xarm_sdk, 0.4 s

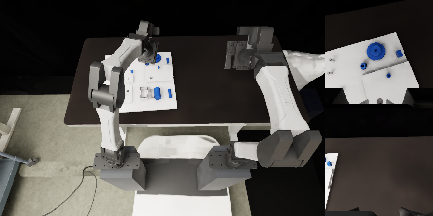R 335 -250 237, 77 1 -64, 0 -100 -1, 73. L 458 113 114, 55 -14 -82, -24 -97 0, 31. Camera -192 38 848, 47 1 -88, 0 -100 -2
right.set_servo_cartesian([335.4, -249.8, 236.6, -178.8, -49.9, -0.8])
right.set_gripper_position(833)
left.set_servo_cartesian([457.8, 112.7, 113.8, 179.8, -34.6, -13.6])
left.set_gripper_position(357)

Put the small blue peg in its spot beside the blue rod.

right.set_servo_cartesian([335.3, -249.8, 236.4, -178.8, -49.9, -0.8])
left.set_servo_cartesian([474.1, 89.0, 84.7, 180.0, -31.8, -17.5])
left.set_gripper_position(355)
